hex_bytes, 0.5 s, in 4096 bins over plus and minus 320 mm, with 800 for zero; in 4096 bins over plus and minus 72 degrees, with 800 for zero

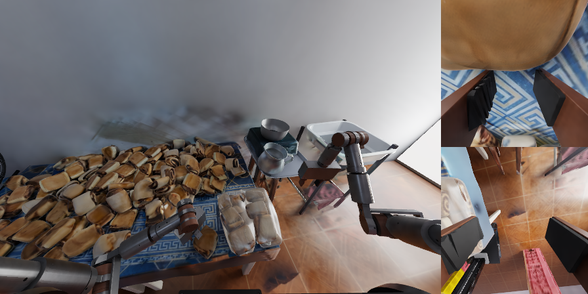R 453 601 444, 0 100 4, 100 0 -2, 72. L -132 781 273, 0 100 1, -64 1 -77, 40. Base. Camera 814, 0 63 77, 100 0 0

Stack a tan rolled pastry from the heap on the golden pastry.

80080080080080080000079E8006C68008157BD005800800800
